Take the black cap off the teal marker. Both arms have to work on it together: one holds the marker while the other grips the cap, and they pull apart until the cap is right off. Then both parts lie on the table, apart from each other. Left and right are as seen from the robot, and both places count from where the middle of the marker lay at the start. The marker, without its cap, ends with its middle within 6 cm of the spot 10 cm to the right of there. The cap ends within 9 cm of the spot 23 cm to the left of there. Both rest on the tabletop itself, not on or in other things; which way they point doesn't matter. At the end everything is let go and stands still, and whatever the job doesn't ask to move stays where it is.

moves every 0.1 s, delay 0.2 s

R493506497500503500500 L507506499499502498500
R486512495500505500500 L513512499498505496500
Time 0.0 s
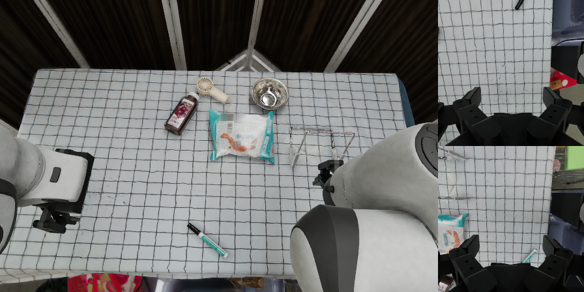C569 R555638270501600502499502400085e550555150 L433639275501600502493502400085e425555156

R477519492500507500493 L522521499497507493493
R474522491500509500493 L524524500497508492493
R474523491500509500491 L526525498497508491490
R474523491501509500500 L525523498497508492500
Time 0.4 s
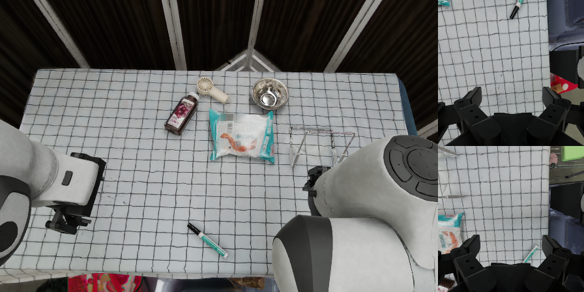C569 R547645267501600501488501401078e550555149 L440646274509600497484499401078e423553160

R474523491501509500493 L524523498497508492492
R474524490500508500500 L524524499497508492500
R474524491500508501492 L525525499498507492492
R475525492500509501500 L525525499498507492500
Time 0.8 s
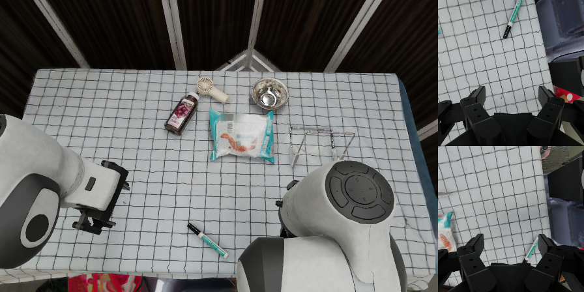C569 R537654263501600501476501403070e549555149 L450656272520598491472497404070e421550168

R475525492500508500493 L524525498497507493492
R475526492500508500500 L523526498497507493500
R475526492500508500493 L523526499498507493492
R477527492500507500500 L524525499498507493500
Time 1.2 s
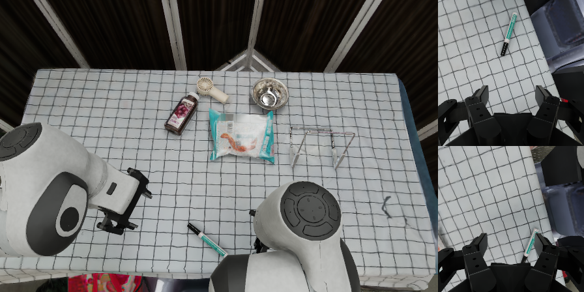C569 R526664259500600501464501407062e548554152 L460666271528595484462496408061e421548179

R477528492500507500493 L522526498497507493493
R477528492500507501500 L522526499497506493500
R478529492500507501492 L522527499498506493492
R479529492501507500495 L522527498498506494495
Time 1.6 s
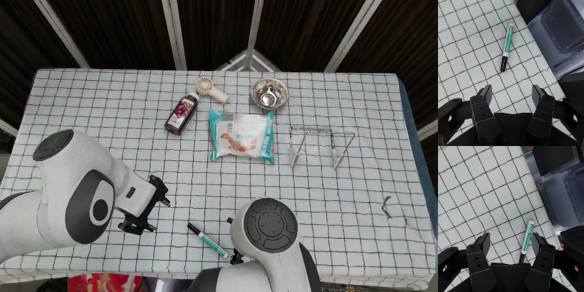C569 R517675256500600500454500411053e546551160 L469677270535591478452497412053e424547192

R480530492501506500492 L520528498498505494492
R481531492500506500500 L519528499498505494500
R489519496500504500500 L511517500499503497500
R492517498500503500500 L510515499499502498500
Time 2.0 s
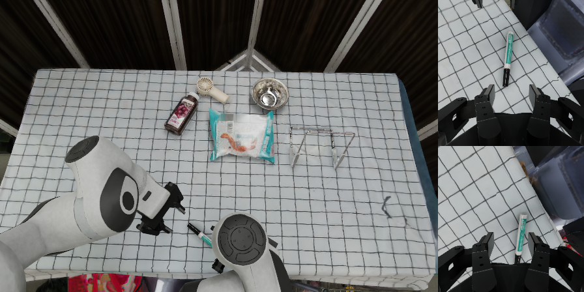C569 R509687252500600500446500416045e543549170 L477688268540587472445498416044e430548205

R494516498500503500500 L510514499500502497500
R491522496500503500500 L511520497499503496500
R495514499 L506514500
R498509500500501500491 L505507502500501499492
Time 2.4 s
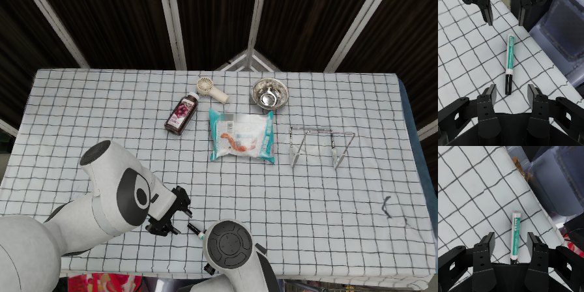C569 R506695250500600500442500419045e541547180 L480695266542585469442499418044e435549212

R498509499500501500491 L504506500500501499492
R498512499500501500494 L504511498499501499494
R498510500 L504511499
R499508499 L504507501
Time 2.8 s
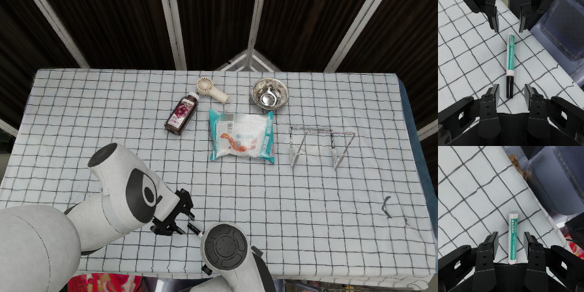C569 R505699250500600500441500420036e539547187 L482698266543584468441499419035e438551216

R498507499 L504506500500501499500
R498508499 L504507499
R499508500500501500500 L503508500
R499505500 L503505500
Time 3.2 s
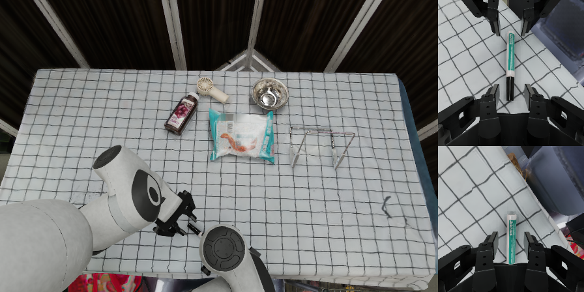C569 R505701250500600500440500420036e539548192 L483701266543584467440499420035e440552219

R499502500 L502502501
hold
hold
hold
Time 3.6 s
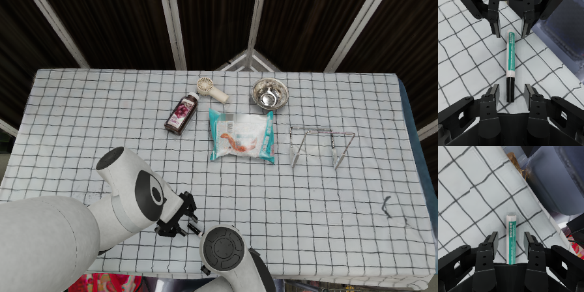C569 R505703250500600500440500420036e539548197 L483702266543584467440499420035e441553221

R499506500 L502506499
R499511501 L504511498
R498514502 L505513498
R499509502 L504507500
R499505502 L502504501
R499505501 L501505500
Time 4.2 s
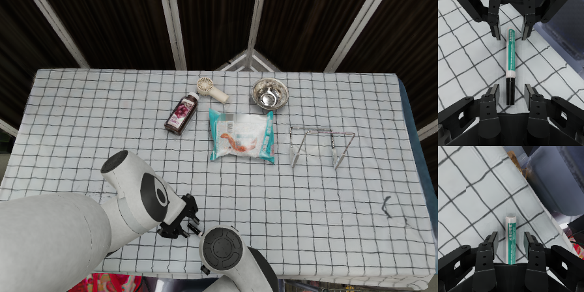C569 R505707250500600500440500420036e540549204 L485706265543584467440499420035e443555224

R499508501 L501508499
R499509501 L502508500
R499507501 L502506500
R498505500 L501505500
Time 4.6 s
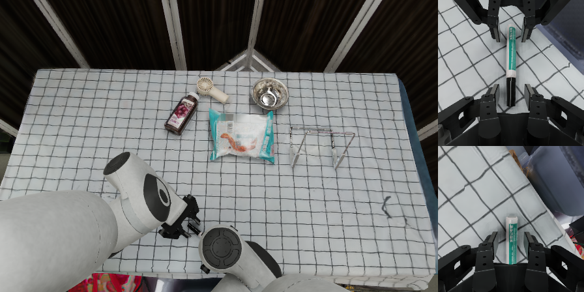C569 R505709250500600500440500420036e541550209 L485709265543584467440499420035e445556225

R499503500500500500464 L500503500500500499464
R499502500500500501464 L500501501500500499464
R499500500500500501467 L500499501500500499467
R500501499500500500476 L501499500500500500477
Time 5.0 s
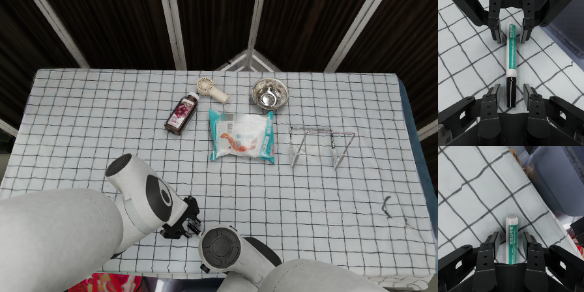C569 R504710250500600500440500420024e542551212 L485710265544584467440500420023e445557227

R501501499500500500485 L501500500500500500486
R501501499500500500486 L500500500500500500486
R501501499499500500486 L500500500500500500486
R500501499499500500486
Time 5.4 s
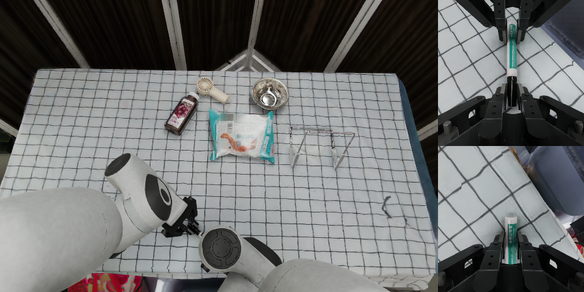C569 R504710250500600501440500420015e542551213 L485710265544584467440500420014e445557227

R500501500
R500501500
hold
hold
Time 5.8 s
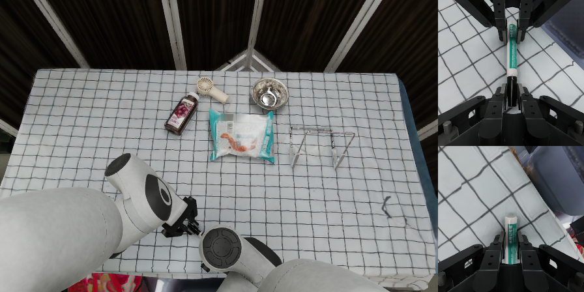C569 R504710250500600500440500420015e541551211 L485710265544584467440500420014e445556226

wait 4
R500497500 L500496500
R500493500 L499492500
R501487499 L498487501
R502485499 L496484502
R502486498 L492486504
R503488498 L489488508
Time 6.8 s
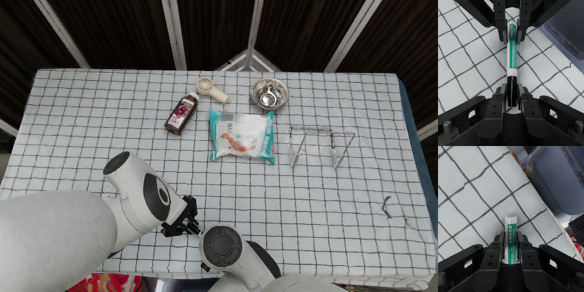C569 R504706250500600500440500420015e540550205 L485706265544584467440500420014e443555224

R505491496 L483490511
R503492498 L485491511
R502494499 L490494507
R502496499 L492496506
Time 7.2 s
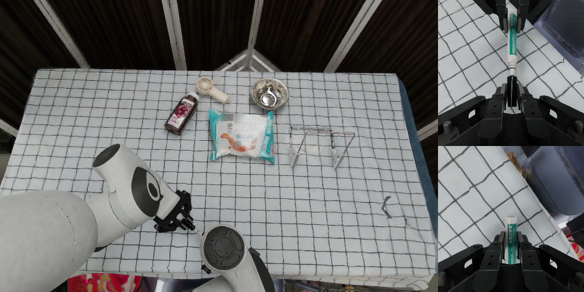C569 R505702250500600500440500420015e538548195 L480702269544584468440500420014e440553222

R502497499 L493497506
R501497499 L492496507
R501497500 L493496505
R500497500 L494497504
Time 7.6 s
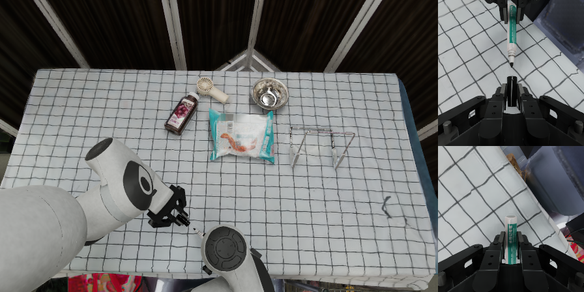C569 R506701249500600499440499420015e538548192 L477701271544584467440500420014e439553222

R500497500 L494498505
R500497499 L493498505
R501497500 L495498504
L497499502
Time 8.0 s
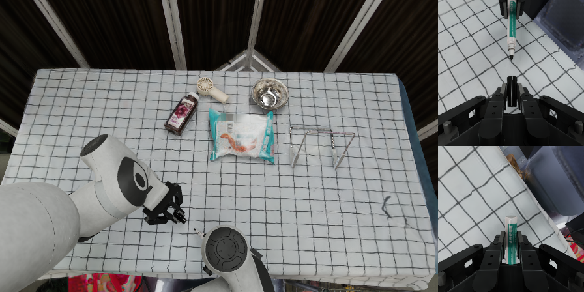C569 R506701249500600499440499420015e538548190 L475700273544584467440500420014e438553222

hold
hold
hold
R509499504501494500490 L488499494
R518499508501487500490 L477499488
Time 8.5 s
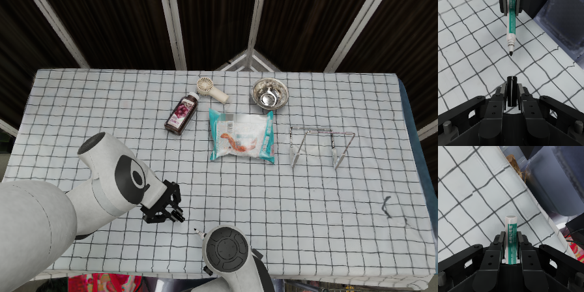C569 R506700249500600500440500420015e538548189 L474700273544584467440500420014e437553222

R525500511500485500490 L468499482
R525500512500485500490 L467499482
R524501512500485500490 L469500482
R525502512500485500490 L469501482
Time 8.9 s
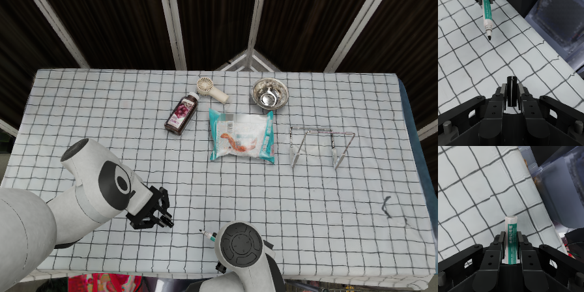C569 R514700252500600500457500410015e539547190 L463700268544584467440500420014e433551219

R525505512500486500490 L469502482
R524507512500487500490 L469504482
R514506507500492500490 L481503490
R510508506500494500490 L485505492
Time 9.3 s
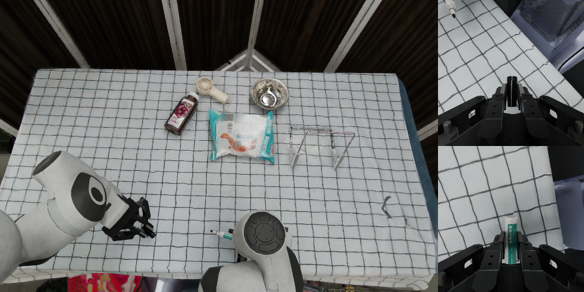C569 R525701257500600500477500403015e542547193 L450701261544584467440500420014e429550215

R509509505500493500490 L486507493
R513511507500494501490 L481509489
R509507506500496501490 L487506493
R502506503501497500490 L494507497
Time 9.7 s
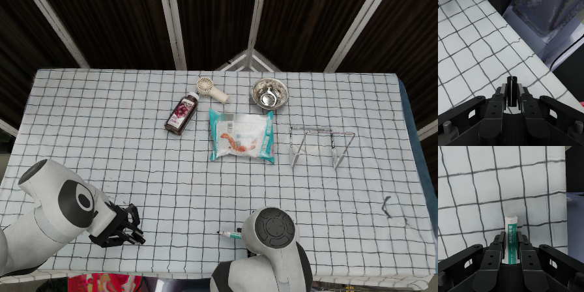C569 R529705258500600499486499401015e543548200 L444703257544584467440500420014e428550216

R500507501501497500490 L497509499
R502510501 L495512498
R502509502500499500490 L496509499
R501506503500498500490 L497507500
